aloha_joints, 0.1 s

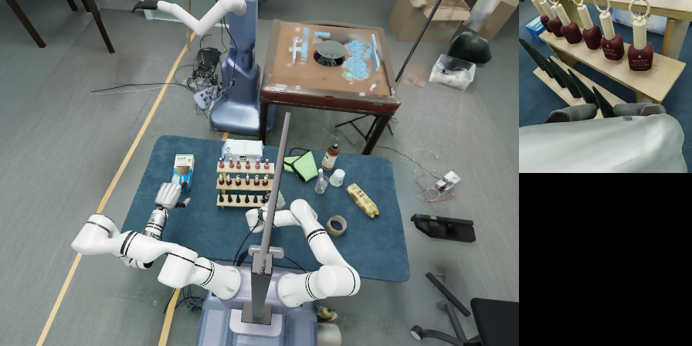R joints 101 -114 31 -63 42 87 -6, 450 13 97, 43 66 -62, 69 -68 -24, 20, tips -2 102 118, -12 123 141, -19 82 91, -37 86 78, -52 84 64. L joints -15 -45 9 -124 86 94 16, 324 334 303, 46 -40 -79, 89 23 40, 27, tips -30 93 118, -27 116 153, -7 83 92, 3 93 75, 22 92 73. Camera -185 -1 1327, 54 4 -84, 10 -99 2
[-0.259, -0.792, 0.163, -2.161, 1.500, 1.642, 0.285, 0.29, -0.030, 0.093, 0.118, -0.027, 0.116, 0.153, -0.007, 0.083, 0.092, 0.003, 0.093, 0.075, 0.022, 0.092, 0.073, 1.769, -1.995, 0.545, -1.104, 0.733, 1.517, -0.097, 0.19, -0.002, 0.102, 0.118, -0.012, 0.123, 0.141, -0.019, 0.082, 0.091, -0.037, 0.086, 0.078, -0.052, 0.084, 0.064]

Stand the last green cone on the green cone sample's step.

[-0.259, -0.792, 0.163, -2.161, 1.500, 1.642, 0.285, 0.33, -0.030, 0.093, 0.117, -0.027, 0.116, 0.153, -0.007, 0.083, 0.092, 0.003, 0.093, 0.075, 0.022, 0.092, 0.073, 1.706, -1.878, 0.538, -1.327, 0.731, 1.573, -0.063, 0.25, -0.002, 0.102, 0.118, -0.012, 0.123, 0.141, -0.019, 0.082, 0.091, -0.037, 0.086, 0.078, -0.052, 0.084, 0.064]
